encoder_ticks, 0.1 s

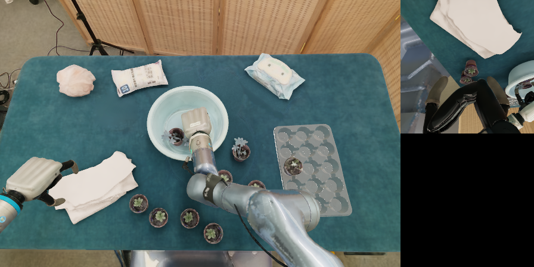R joints 97 -109 8 -52 20 48 -59, 528 -7 60, -4 26 -97, 98 20 1, 51, tips -20 91 124, -36 133 144, -29 81 87, -42 78 75, -55 82 61. L joints 2 -58 -56 -105 127 3 -29, 359 327 177, -18 -49 -85, 94 -33 0, 67, tips 33 81 127, 49 137 137, 46 76 89, 53 76 66, 69 76 56. Camera 209 -26 859, 37 0 -93, -6 -100 -2
3151,805,2142,1453,2275,2596,1372,51,-20,91,124,-36,133,144,-29,81,87,-42,78,75,-55,82,61,2068,1386,1408,850,3491,2079,1713,67,33,81,127,49,137,137,46,76,89,53,76,66,69,76,56

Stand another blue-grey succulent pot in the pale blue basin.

3149,793,2143,1477,2282,2583,1364,69,-20,91,124,-36,134,144,-29,81,87,-42,78,75,-55,82,61,2068,1386,1408,850,3491,2079,1713,74,33,81,127,49,137,137,46,76,89,53,76,66,69,76,56
